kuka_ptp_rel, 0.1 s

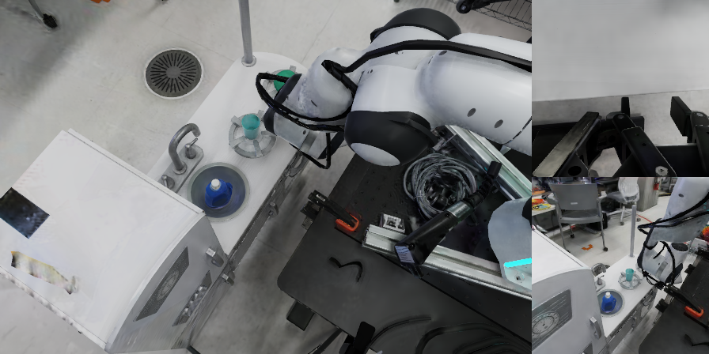R joints 11 90 -12 -86 98 181 89, 466 -144 -41, 11 -19 -98, 6 -98 20, 45. Camera 283 408 1081, 20 -29 -94, -82 -57 0

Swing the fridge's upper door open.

PTP_REL {A1 0.51, A2 -2.75, A3 0.18, A4 -3.34, A5 -1.60, A6 0.18, A7 1.75}
GRIP(52.8)
